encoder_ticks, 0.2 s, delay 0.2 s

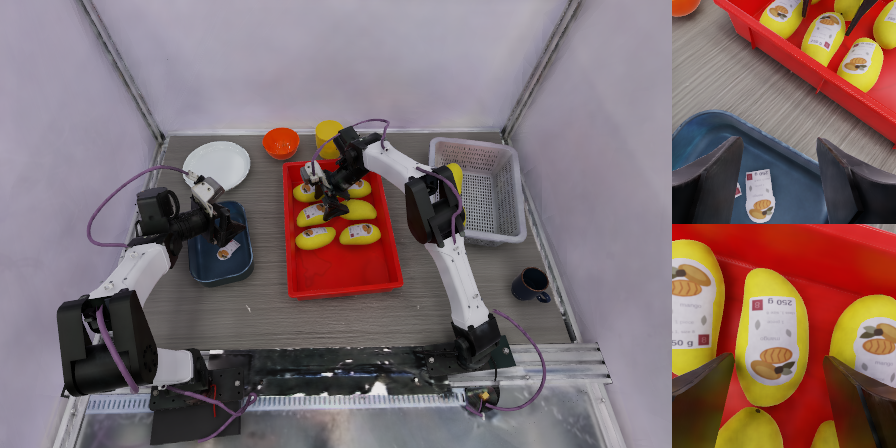R joints 23 140 119 -56 -48 -77, 430 -8 58, -16 75 -65, 97 25 5, 70. L joints 4 80 43 2 50 28, 355 211 152, 57 -73 -37, -78 -62 1, 58. Camera -162 21 923, 52 -6 -85, -11 -99 0
2306,3642,3398,1413,1500,1172,70,2096,2957,2537,2068,2622,2367,58

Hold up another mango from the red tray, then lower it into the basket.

2306,3665,3385,1424,1494,1173,71,2096,2957,2537,2068,2622,2367,58
